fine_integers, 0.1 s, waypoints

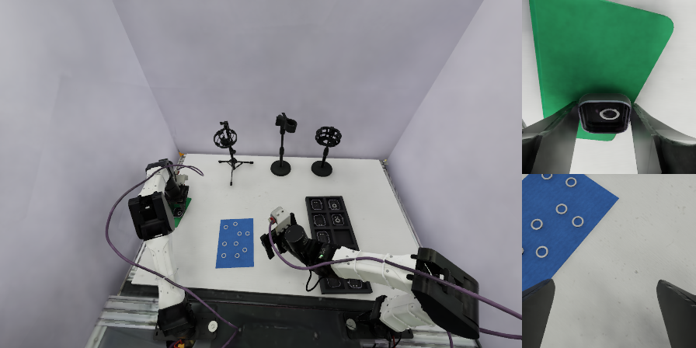R 263 17 109, 69 56 -46, 63 -78 0, 88. L 440 444 15, 4 0 -100, 1 -100 0, 43. Camera -77 43 832, 66 2 -75, 0 -100 -3
26258,1701,10872,-22800,-8117,-13919,8804,44044,44356,1517,31362,171,671,4318

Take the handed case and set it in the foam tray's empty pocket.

26318,1706,10884,-22767,-8030,-14080,8804,44151,44220,3232,31449,44,907,62
